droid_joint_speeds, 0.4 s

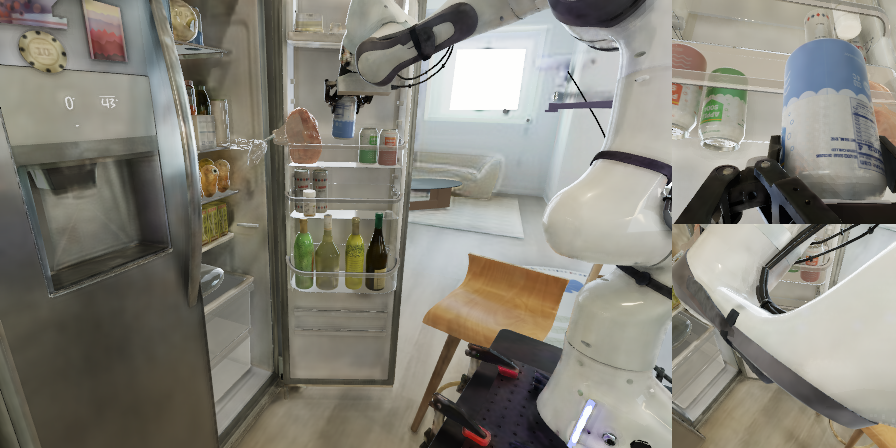R joints -58 10 44 -97 -42 140 48, 700 -274 1257, 52 -47 -71, 68 74 0, 67. Camera 62 631 1266, 56 -77 -31, -80 -59 2

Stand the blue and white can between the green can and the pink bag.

[-0.04, 0.00, 0.04, 0.00, -0.01, -0.01, 0.01, 0.70]
